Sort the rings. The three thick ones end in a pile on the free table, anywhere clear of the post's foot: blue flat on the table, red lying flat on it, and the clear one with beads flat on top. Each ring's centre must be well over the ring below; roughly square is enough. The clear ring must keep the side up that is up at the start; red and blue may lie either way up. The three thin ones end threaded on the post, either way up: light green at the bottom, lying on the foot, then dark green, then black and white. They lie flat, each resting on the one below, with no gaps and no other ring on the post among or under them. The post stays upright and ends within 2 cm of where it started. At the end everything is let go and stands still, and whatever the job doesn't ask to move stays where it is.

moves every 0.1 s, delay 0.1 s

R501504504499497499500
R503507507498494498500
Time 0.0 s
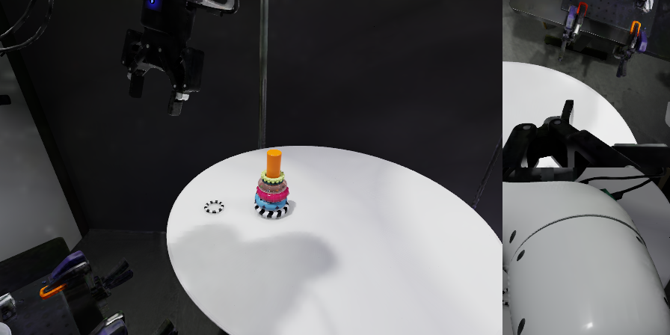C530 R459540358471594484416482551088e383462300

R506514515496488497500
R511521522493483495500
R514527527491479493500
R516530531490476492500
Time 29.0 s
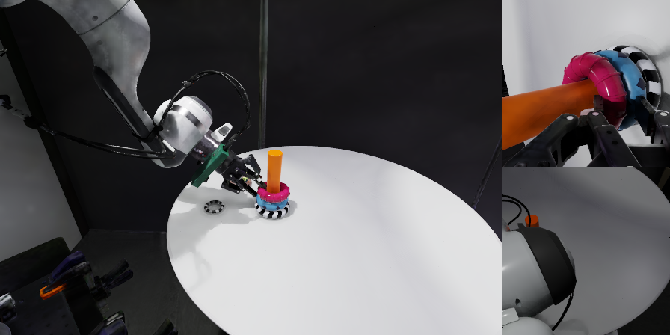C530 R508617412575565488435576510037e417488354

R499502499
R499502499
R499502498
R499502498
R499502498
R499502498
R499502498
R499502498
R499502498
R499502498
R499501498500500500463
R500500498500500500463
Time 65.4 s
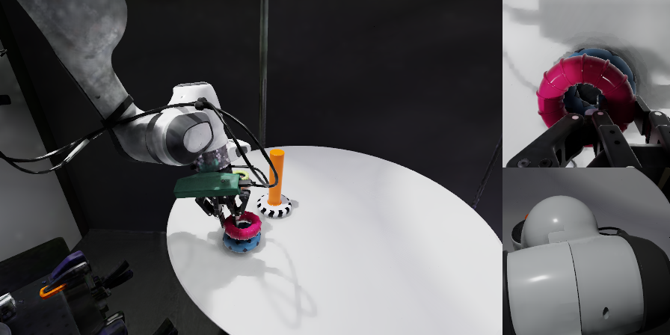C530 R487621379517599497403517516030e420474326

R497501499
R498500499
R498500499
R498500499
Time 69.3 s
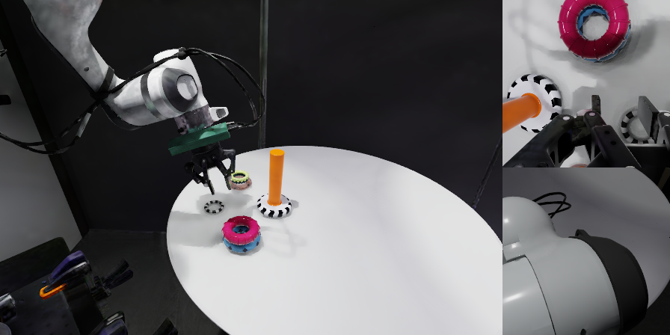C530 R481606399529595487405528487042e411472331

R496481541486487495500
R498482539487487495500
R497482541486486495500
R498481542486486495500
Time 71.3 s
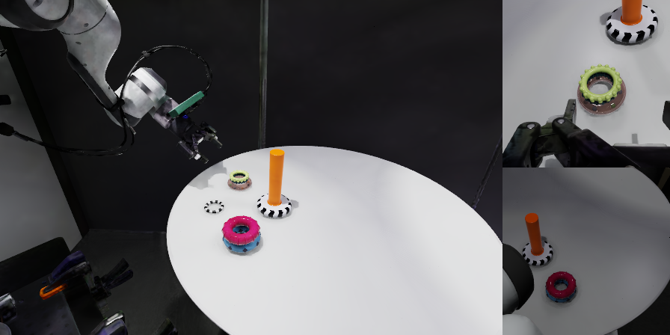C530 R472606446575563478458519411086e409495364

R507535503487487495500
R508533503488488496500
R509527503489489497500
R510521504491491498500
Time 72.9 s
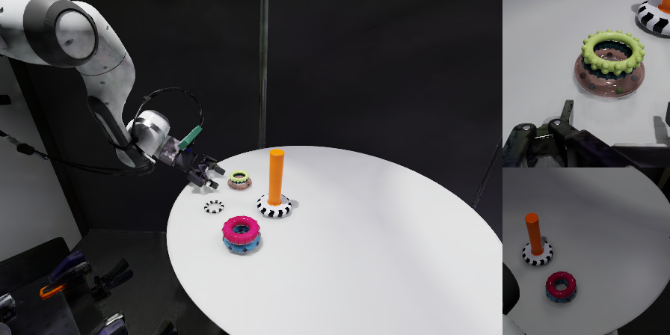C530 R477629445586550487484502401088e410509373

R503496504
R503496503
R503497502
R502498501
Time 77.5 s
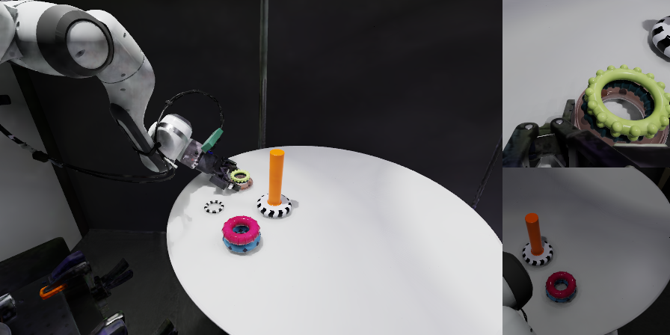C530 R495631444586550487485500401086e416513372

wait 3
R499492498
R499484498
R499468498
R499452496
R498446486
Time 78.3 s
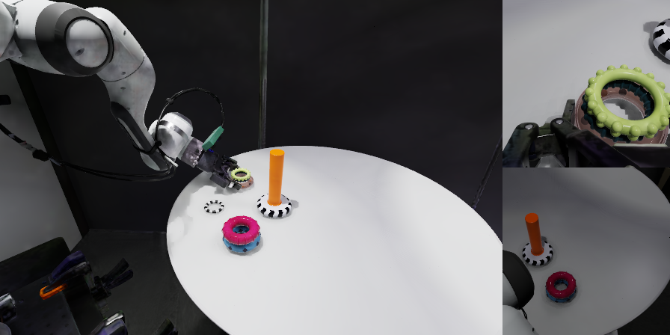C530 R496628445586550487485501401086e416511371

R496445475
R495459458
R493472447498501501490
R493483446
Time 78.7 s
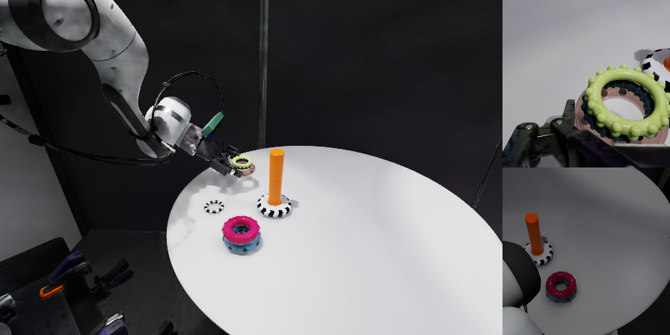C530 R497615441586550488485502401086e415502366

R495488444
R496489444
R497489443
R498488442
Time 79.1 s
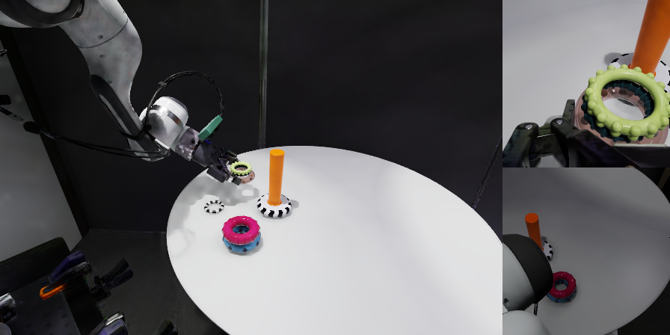C530 R497615427585551487485500401086e415494360

R498487441
R498486442
R498486442
R498486442
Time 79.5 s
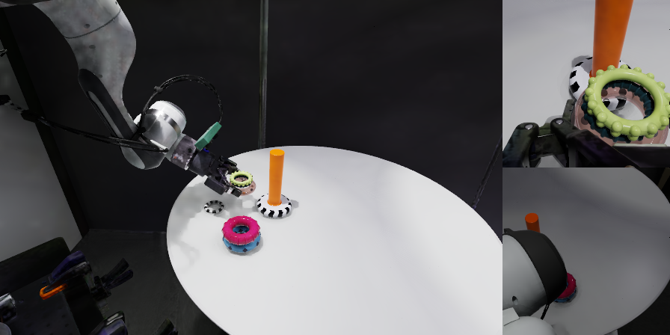C530 R498615412585550487485499401086e414487354

R499486443
R499486443
R499486445
R499486450
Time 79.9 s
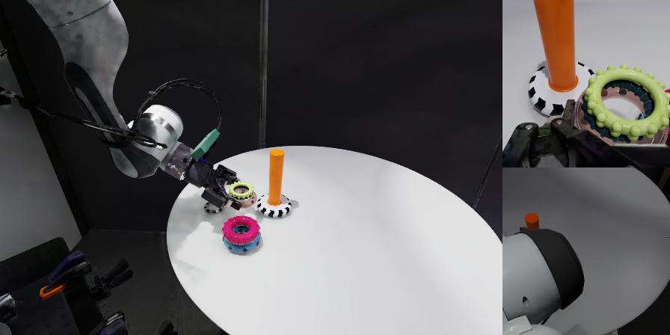C530 R498614396585550487485499401086e414482348

R499486462
R499489468
R499491474
R500493476
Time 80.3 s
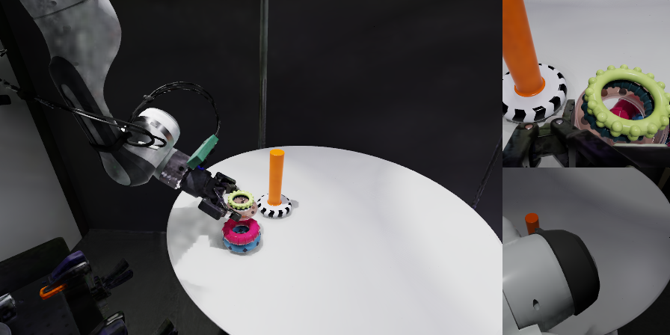C530 R498614386585551487485499401086e413479344

R501494478
R502493482
R502494486
R502495489
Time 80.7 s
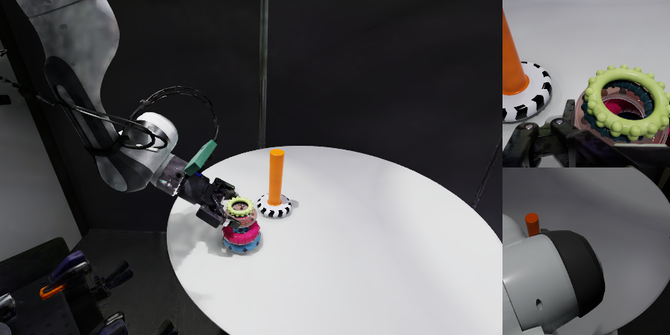C530 R498615380585551487485499401086e413478342

R502496490
R503497490
R503498490
R504497491
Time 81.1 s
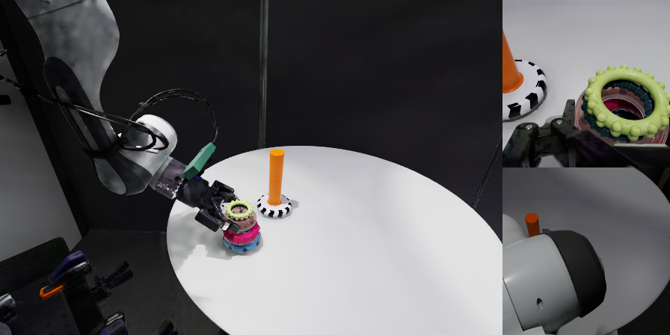C530 R498616379585551487485499401086e413478342

R504496493
R504495495
R504495496
R504495496
R503495497
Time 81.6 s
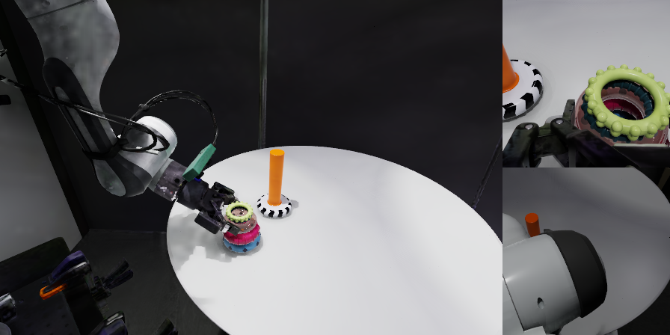C530 R498616377585551487485500401086e414478342

R502496498
R500496500
R499496502
R498497502
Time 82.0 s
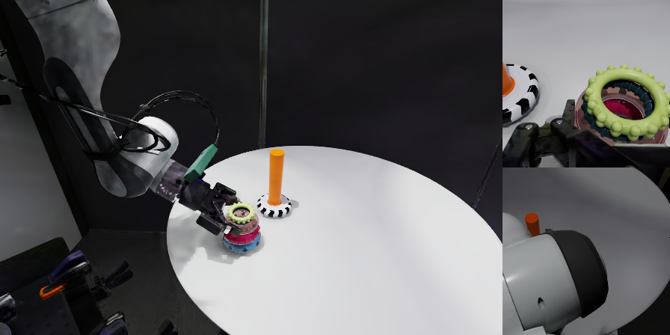C530 R499616376585550486484500401086e414478342

R498497502
R499498500
hold
hold
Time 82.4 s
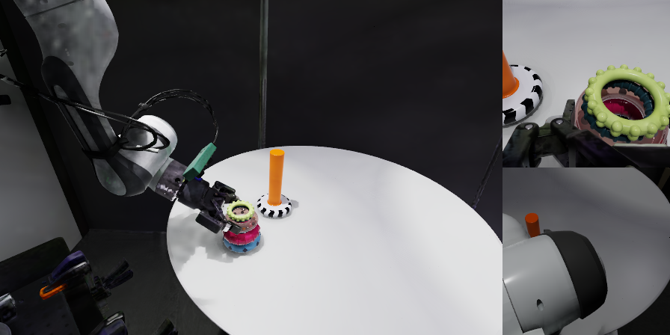C530 R498615377586550487485500401086e413478342

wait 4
R500504500
R500506500
R500506500
R500506500
R500506500
R501506501
R501505501499500500514
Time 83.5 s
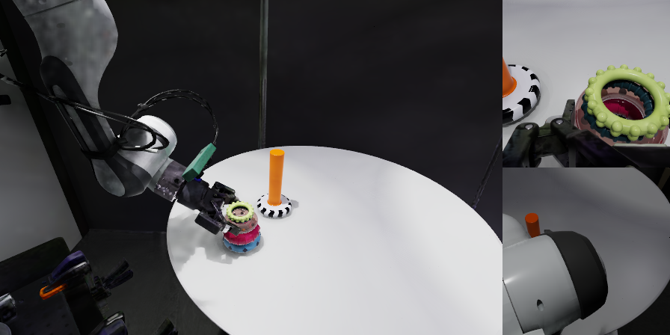C530 R498616376586550487485500401086e413478342

R501504501
R502503502
R502502503
R502501503
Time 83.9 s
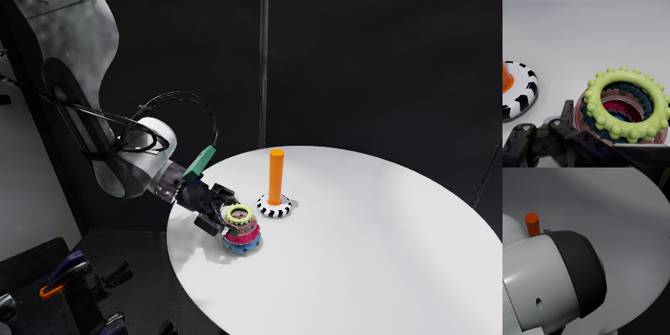C530 R498617376585550487485500401088e413478342

R502500502
hold
hold
hold
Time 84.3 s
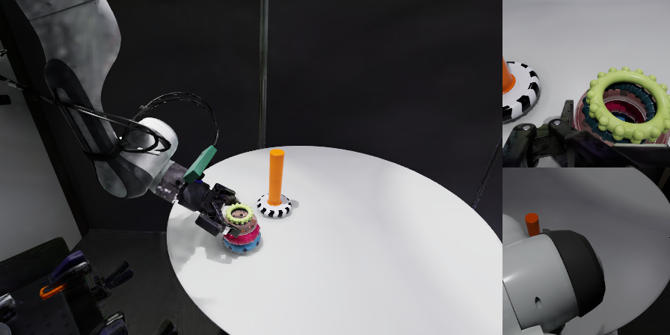C530 R498617377586550487485500401088e414479343

hold
R494496501
R489493501
R485485501
R482478499
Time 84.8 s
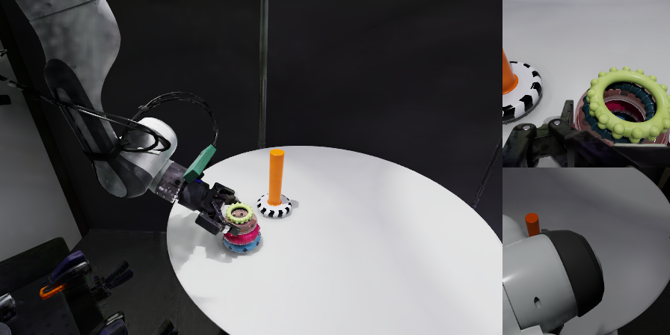C530 R498617378586550487485500401088e413478343

R486474495
R492471492
R497477490
R501485488
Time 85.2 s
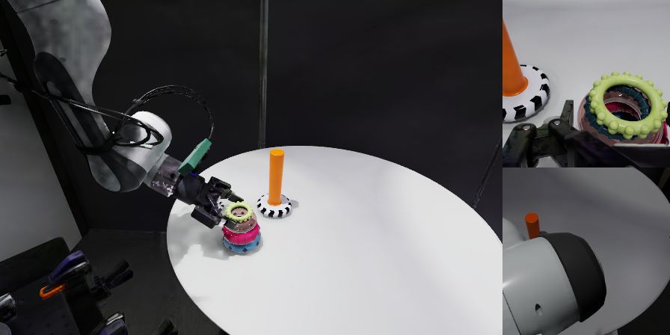C530 R496612379586549488486501401088e411476341

R503492487
R503496486499502502500
R502497488499501503500
R500497490
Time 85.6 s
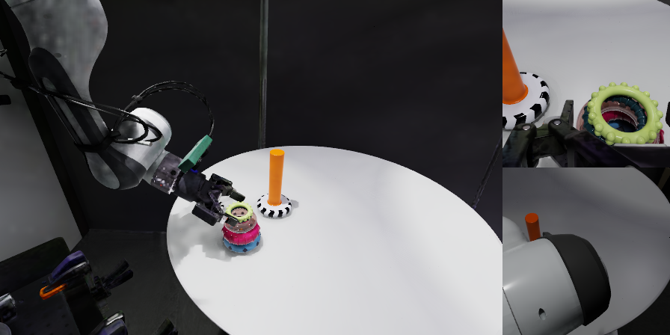C530 R497610379587548488485501401088e410475340

R499497491
R499497492
R499497492
R498497493
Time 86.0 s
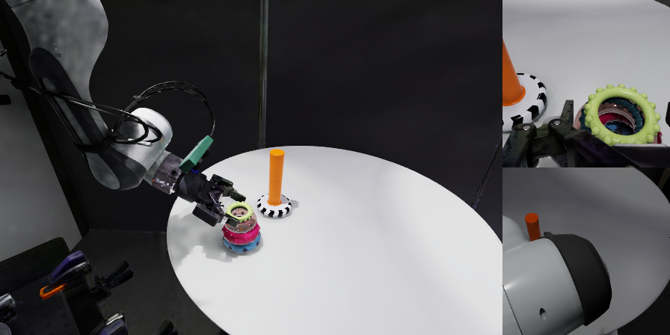C530 R498610378587548487485500401088e410475339

R498496495
R498497497
R498498499
hold
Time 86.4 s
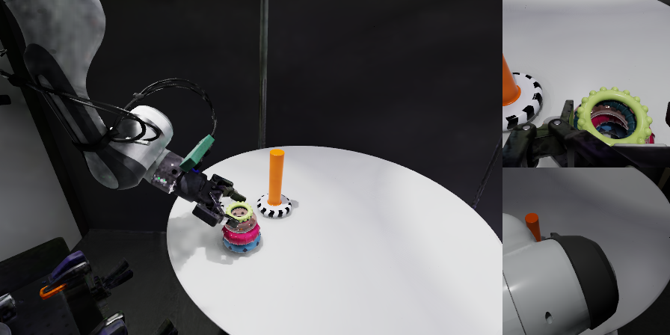C530 R497610376585550487485500401088e410474338

hold
hold
hold
hold
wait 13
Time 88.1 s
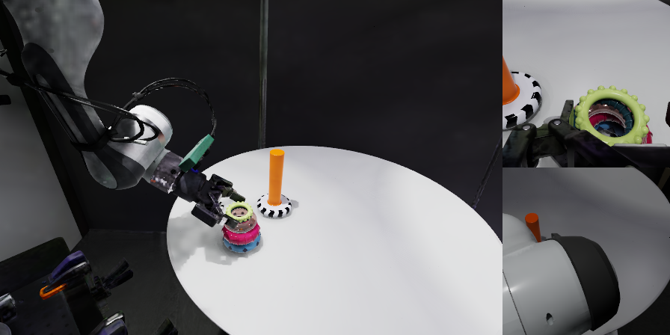C530 R497610376585551487485500401088e410474337

hold
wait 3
R498499502
R497500505
R496500507
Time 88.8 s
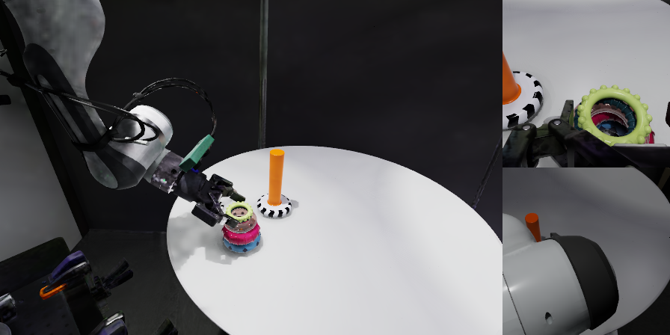C530 R497610377585551487485500401088e410474338

R497500506
R499500503
hold
hold
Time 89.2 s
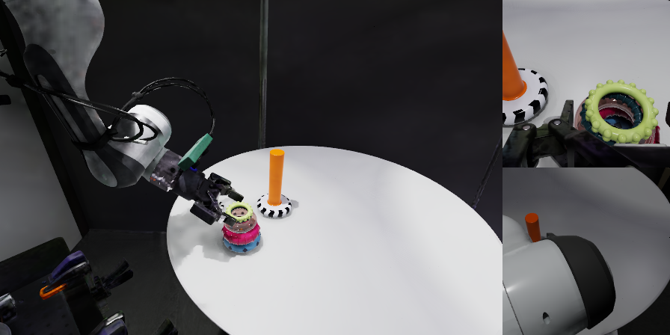C530 R496610378585551487485500401088e409474338

R501498499
R501498499
R501498499
hold
hold
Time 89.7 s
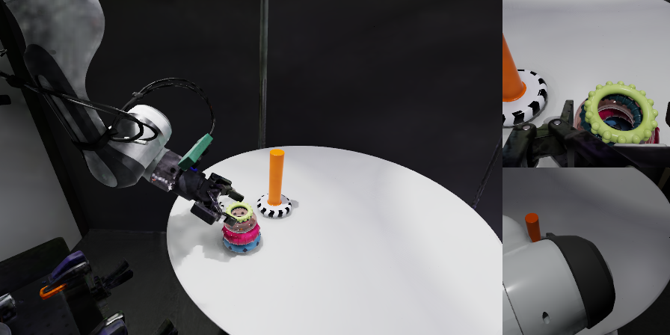C530 R496610378585550487485500401088e410474338

hold
hold
R500500500500501500460
R500500500500501500460
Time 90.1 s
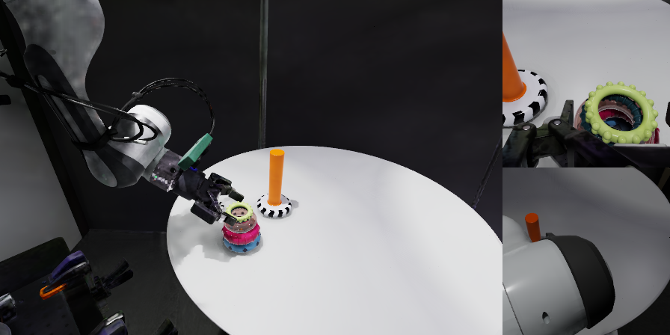C530 R496610378585550487485500401087e409474338

R500500500500500500460
R501500500500500500460
R501501499500500500460
R501501499500500500460
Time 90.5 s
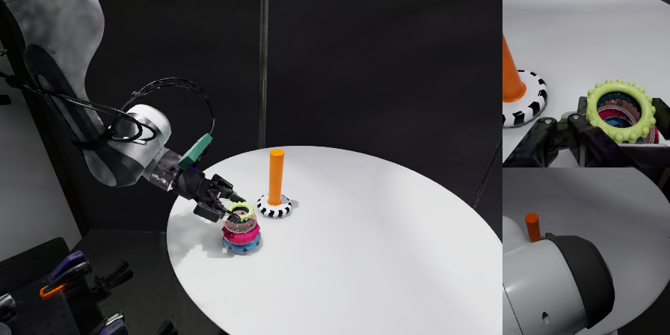C530 R496610378585550486484500401065e409474338

R501501499500500500460
R501500500
R501500500
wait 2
R501491500
R501482500
R503462504
R504445507
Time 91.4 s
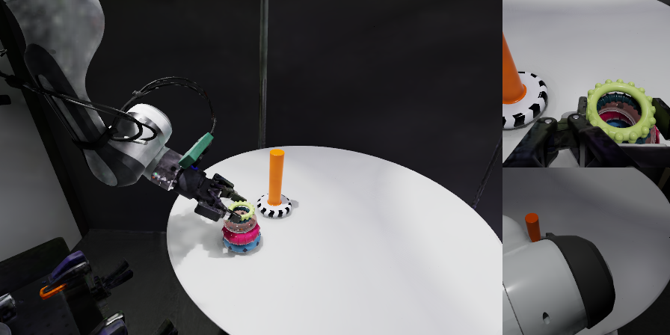C530 R497609379586550486484499401065e409474337

R510431516
R514425523
R519431532
R523441538502498502490
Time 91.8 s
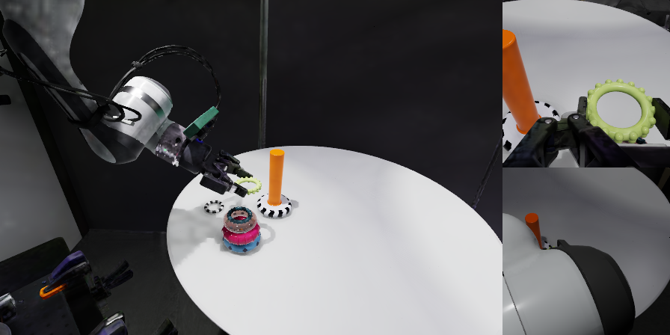C530 R501591384586548485483499401065e404470331

R525463541502498502490
R526481542502499502490
R523496538
R522507537
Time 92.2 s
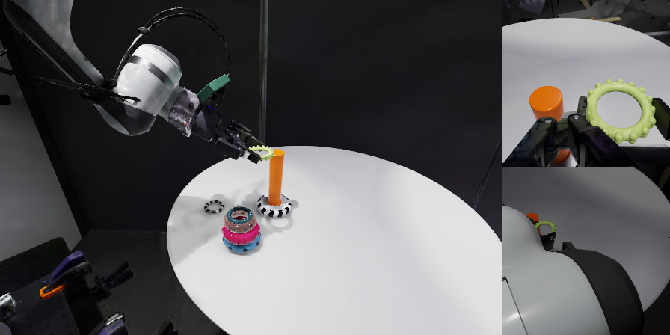C530 R509577394587548485484500401065e403469330

R520512534
R518512531
R516510527
R513507524
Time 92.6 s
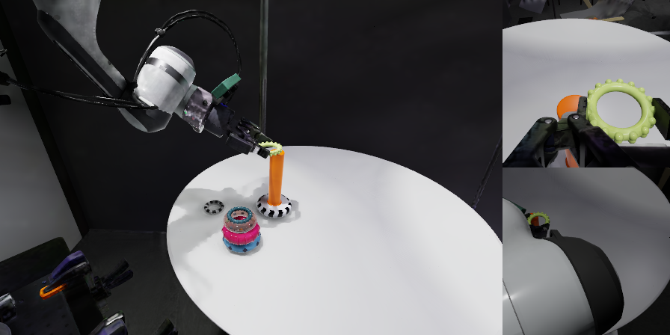C530 R514579402586548485483499401065e407472336

R509505518
R506504516
R505503514
R505503514
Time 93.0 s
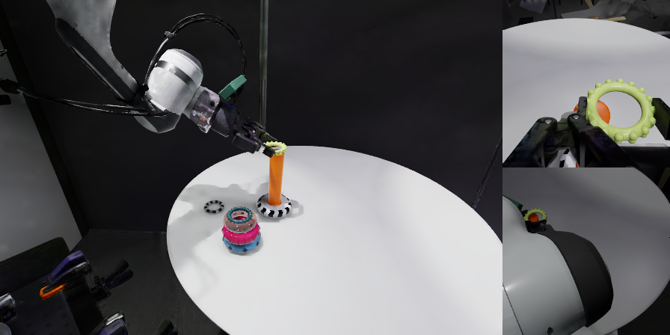C530 R518580406586548485483499401065e410475339

R505502514
R505503515
R504503514
R503503511
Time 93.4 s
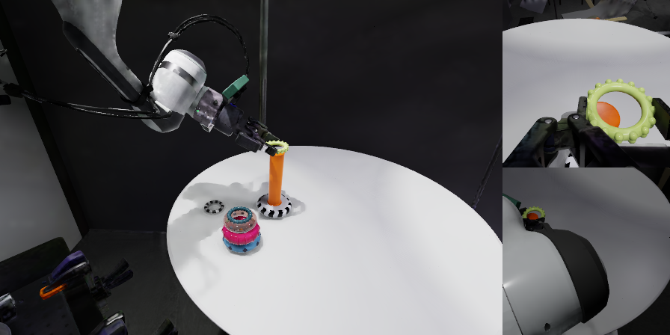C530 R519580408586548485483499401065e411476341

R501502509
R500501507
R499501506
R499500506
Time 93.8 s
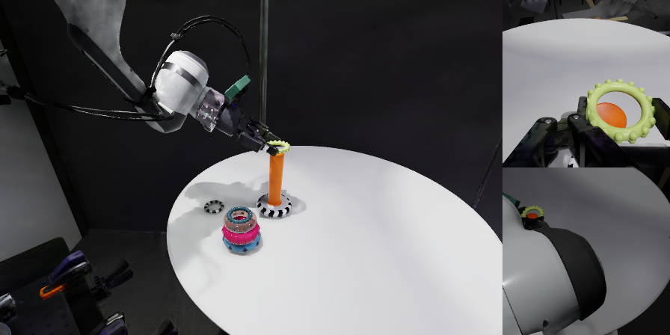C530 R520581409586548485483499401065e412477342

R499500505
R499500504
hold
hold
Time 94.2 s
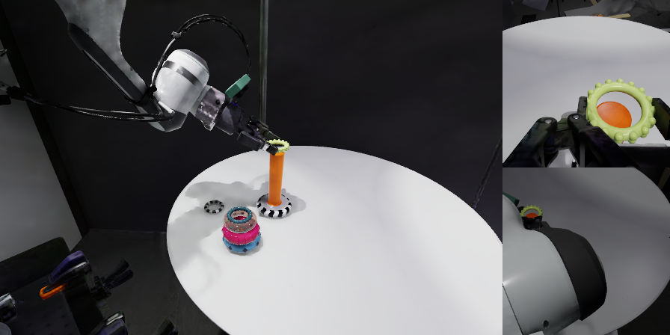C530 R520581410586550486484500401065e412477341

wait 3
R502502500
R504505500
R505505501
R505504501
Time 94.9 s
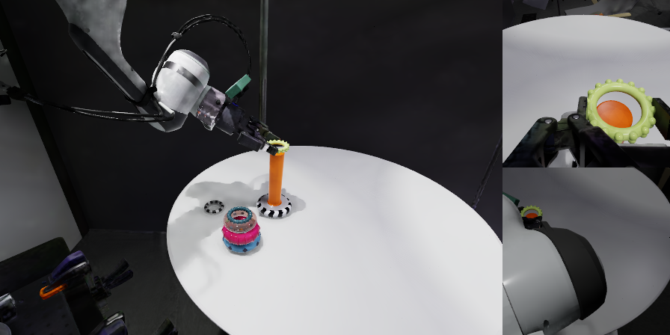C530 R520581410585550486484500401065e412477342

R504502501
R503501501
R502500501
hold
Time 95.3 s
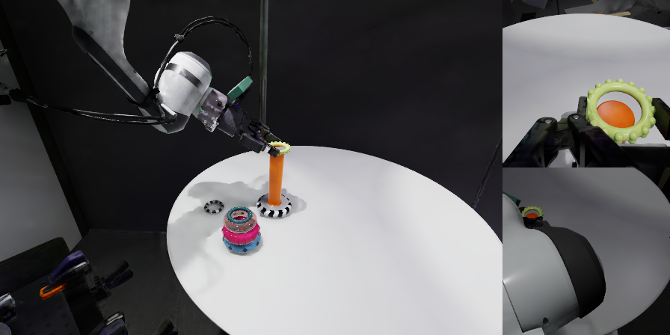C530 R521582411585550486484500401065e413478342

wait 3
R501504501
R502508502
R502514502
R503518503
R502523503
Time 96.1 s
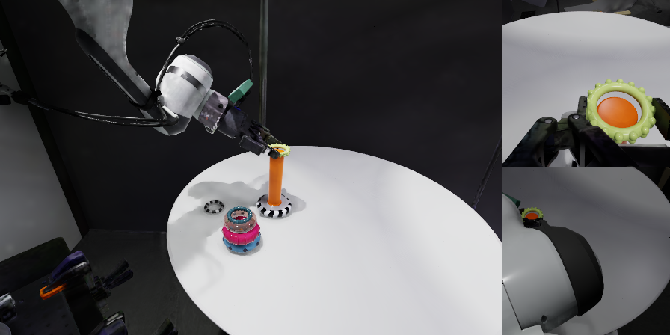C530 R521585411585551486484499401065e414479343

R502527503
R501536503
R501542503
R501534503
